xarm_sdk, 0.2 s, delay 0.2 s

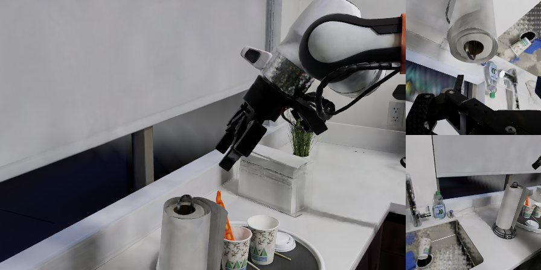R 491 102 434, 46 36 -81, -65 76 -3, 83. Camera -19 804 733, 59 -76 -28, -79 -62 0
arm.set_servo_cartesian([490.6, 101.9, 434.4, -178.2, 35.7, -138.4])
arm.set_gripper_position(848)

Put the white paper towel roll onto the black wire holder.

arm.set_servo_cartesian([489.4, 101.5, 435.8, -178.2, 36.0, -138.4])
arm.set_gripper_position(847)
